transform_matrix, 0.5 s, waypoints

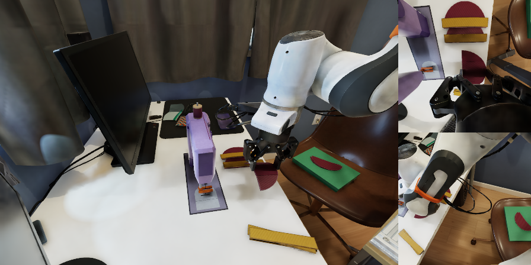R 336 348 85, 1 1 -100, -41 -91 -1, 69. Camera 98 691 460, 74 -39 -55, -48 -88 -2
matrix: 0.912 -0.410 0.012 0.336 -0.410 -0.912 0.009 0.348 0.007 -0.013 -1.000 0.085; gripper: 0.069

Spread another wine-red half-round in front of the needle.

matrix: 0.926 -0.378 -0.004 0.341 -0.378 -0.926 -0.003 0.365 -0.003 0.004 -1.000 0.032; gripper: 0.059
